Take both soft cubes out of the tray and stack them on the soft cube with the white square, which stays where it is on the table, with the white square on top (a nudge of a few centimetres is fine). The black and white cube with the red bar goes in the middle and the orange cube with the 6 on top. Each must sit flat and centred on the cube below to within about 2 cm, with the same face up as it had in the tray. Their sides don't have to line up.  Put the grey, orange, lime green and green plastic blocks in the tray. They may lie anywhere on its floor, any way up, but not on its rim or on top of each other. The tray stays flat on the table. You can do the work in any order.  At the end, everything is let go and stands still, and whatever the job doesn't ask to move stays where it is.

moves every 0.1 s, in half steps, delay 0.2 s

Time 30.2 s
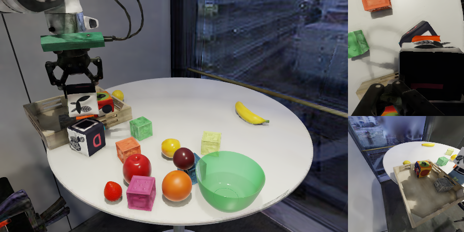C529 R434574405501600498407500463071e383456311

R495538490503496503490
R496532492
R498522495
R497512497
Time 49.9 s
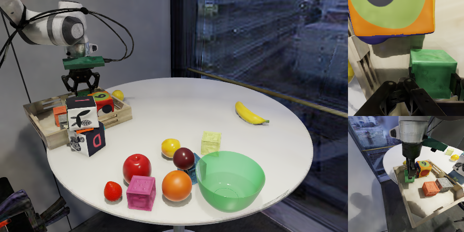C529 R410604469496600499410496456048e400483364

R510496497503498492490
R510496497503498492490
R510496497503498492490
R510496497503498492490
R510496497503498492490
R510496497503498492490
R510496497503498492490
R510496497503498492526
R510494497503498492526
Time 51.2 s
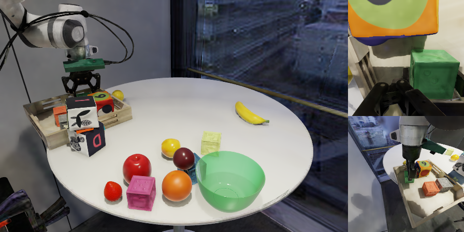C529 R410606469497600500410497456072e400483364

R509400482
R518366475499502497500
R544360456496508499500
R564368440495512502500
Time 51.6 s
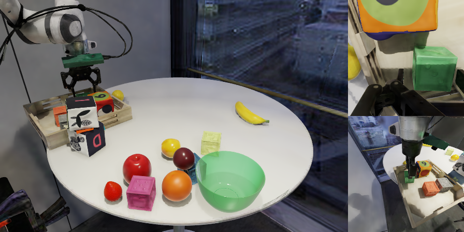C529 R411597470500600502410501456075e399480361

R596402418496518505500
R620432403495522507500
R634464393495522507500
R638482390495522507500
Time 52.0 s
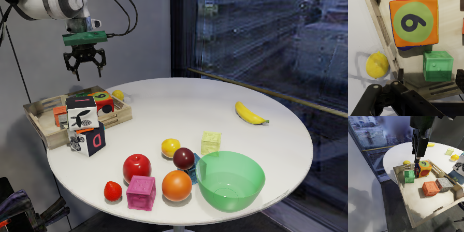C529 R423581464502600502407503463075e398473353

R633492391497520508500
R630492394497520508500
R629492398500520506500
R629490402502520507500
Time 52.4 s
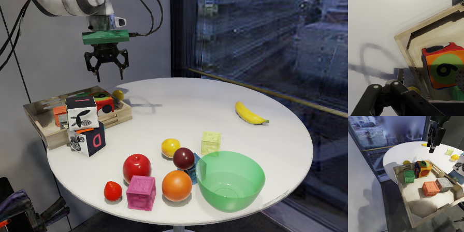C529 R450579447502600500402502479075e403469345

R628490404504520508500
R630490407504520506500
R631492409504520506500
R632492412504520506500
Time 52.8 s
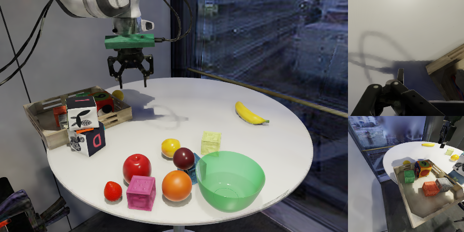C529 R472578431502600499400502492075e407468341

R634492417504520506500
R639492423504520506500
R647496430504520506500
R652502434504520506500
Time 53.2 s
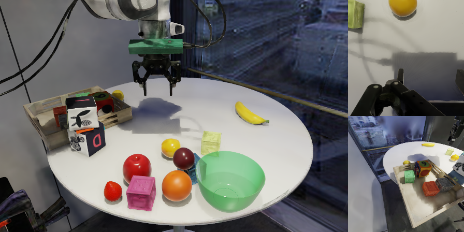C529 R493578415502600499400502507075e413469337

R647518436504520508500
R641534440501518509500
R614560456501512509500
R589582473501508509500
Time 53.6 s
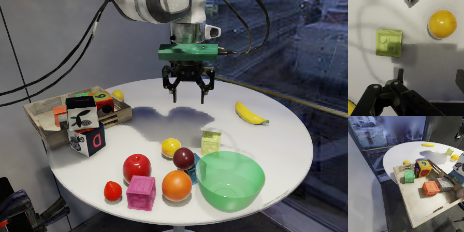C529 R516579401504600500402504521075e421473337

R552584491503502510500
R531578503504500508500
R519548513504496506500
R514522516505496504500
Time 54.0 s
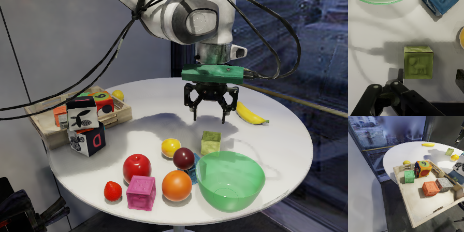C529 R525591394501600498404502527075e428479339

R513502517508496503500
R513494517508496503500
R509494516508496503500
R508496513505494504500
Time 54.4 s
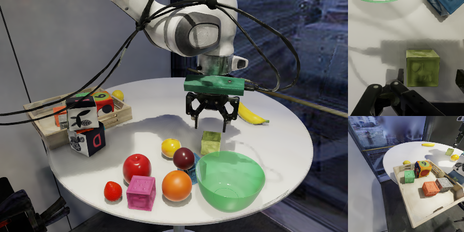C529 R526594394501600498404502527075e430481340

R507500511505496504500
R504502508
R501504504
R497504501
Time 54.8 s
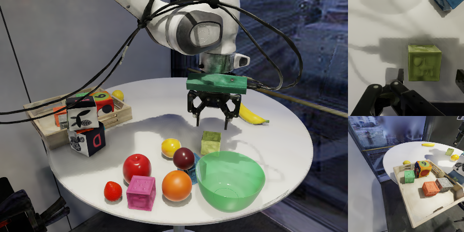C529 R528593396501600501403501525075e431482340

R496500501
R496498501
R496496499
R496498499
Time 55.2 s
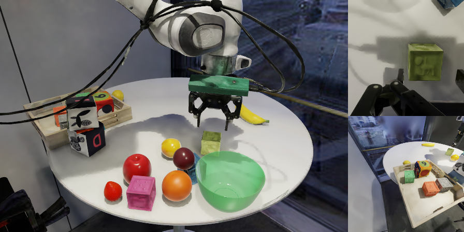C529 R528594396500600501403499525075e432483340

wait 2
R502524501498496499500
R507548505498494499500
R507568505500494500500
R511578506
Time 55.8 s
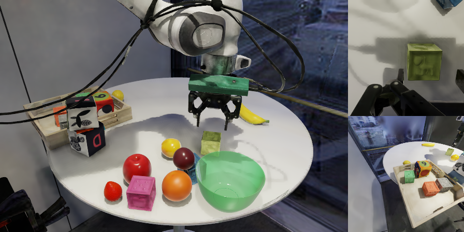C529 R527594396499600501403499524075e432483340

R513566505
R513550505502498494500
R511528506502498494500
R511512506502498494500
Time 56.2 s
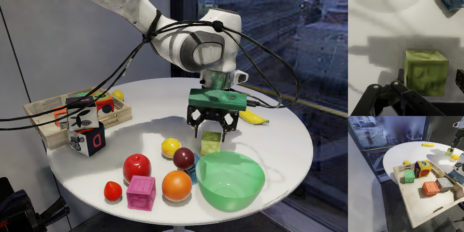C529 R526605396497600499403497523075e435487342

R509504505502498494460
R509502505502498494460
R509504505502498494460
R509504505502500494460
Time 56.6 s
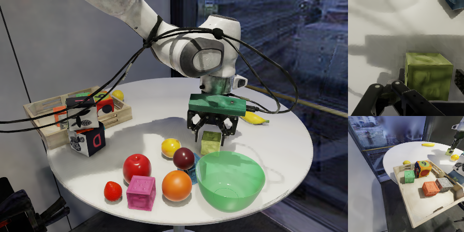C529 R526607396497600499403497522063e436488342

R509504505502500494460
R507504505502500494460
R507504505502500494460
R506504502502500494460
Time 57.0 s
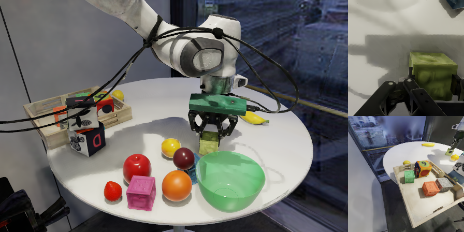C529 R527607396497600499403497522048e436488342

R502506501
R501506498
R501504498
R495482496
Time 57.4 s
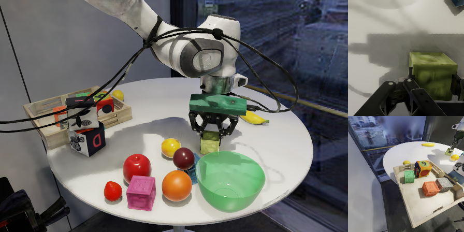C529 R528606397499600500402499522048e435487342

R492460493
R481414495501498498490
R467370497
R436348507497492501490
R405346515497488503490
R365376527494484504490
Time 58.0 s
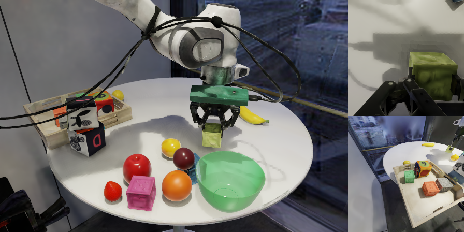C529 R528595399501600503402500521048e431483340

R336408536492480504490
R317446540490478503490
R311470540491480501490
R312484536491480501490
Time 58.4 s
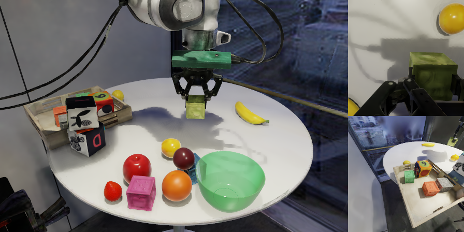C529 R513580407500600504401499512048e422474338

R319490534494482498490
R326490535495482496490
R330488534496482494490
R331488537496482494490
